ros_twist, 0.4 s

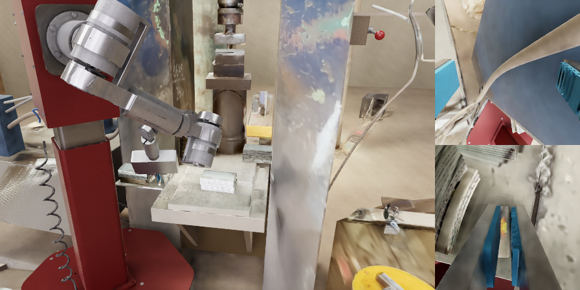R 255 35 -4, 31 49 -82, 85 -53 1, 8. L 255 454 475, 55 -4 -83, 47 -81 35, 74. Camera -160 -951 550, 52 77 -37, 83 -56 0

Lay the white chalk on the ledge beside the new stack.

right_twist: {linear: {x: 0.000, y: 0.003, z: -0.009}, angular: {x: 0.00, y: 0.00, z: -0.01}}
right_gripper: {position: 0.003}
left_twist: {linear: {x: 0.000, y: 0.000, z: 0.000}, angular: {x: 0.00, y: 0.00, z: 0.00}}
left_gripper: {position: 0.074}
